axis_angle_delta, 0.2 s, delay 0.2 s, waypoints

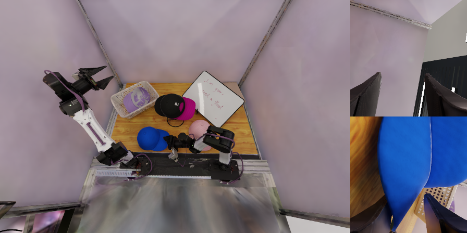R 169 94 40, 9 90 -42, 2 42 91, 33. L 293 333 553, 83 -56 -1, 18 26 95, 45. Camera -175 4 953, 51 3 -86, 2 -100 -2

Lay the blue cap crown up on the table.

right position: -0.3 -3.8 0.3; rotation: -0.68 0.69 -0.26 1.0; gripper: 3.3
left position: 0.0 0.0 0.0; rotation: -0.21 -0.50 0.84 0.3; gripper: 4.5
